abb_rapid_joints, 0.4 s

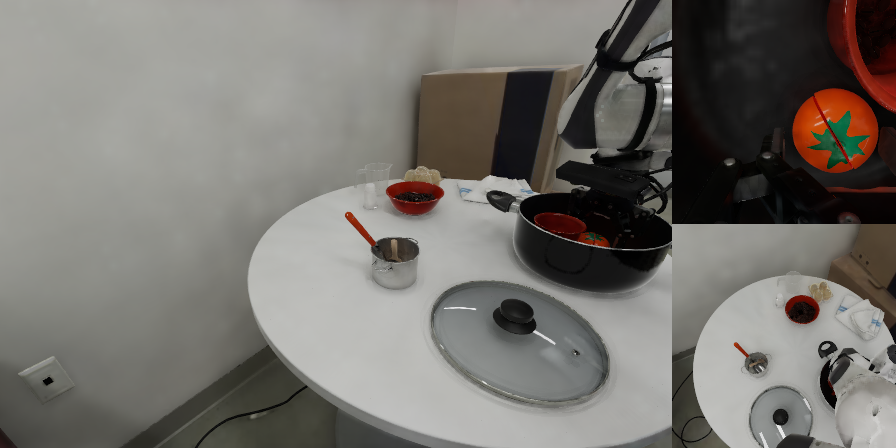R joints -7 37 -24 -117 26 149 39, 496 -315 35, 0 0 -100, 100 1 0, 67. Camera 161 398 412, 83 -32 -46, -39 -92 -6
MoveAbsJ [-7.3,36.9,-24.2,-116.9,26.2,149.3,39.5], vmax, fine, tool0;
g_MoveTo 66.7;

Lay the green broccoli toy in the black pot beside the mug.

MoveAbsJ [-4.6,27.7,-29.0,-116.3,19.3,139.2,40.9], vmax, fine, tool0;
g_MoveTo 70.0;
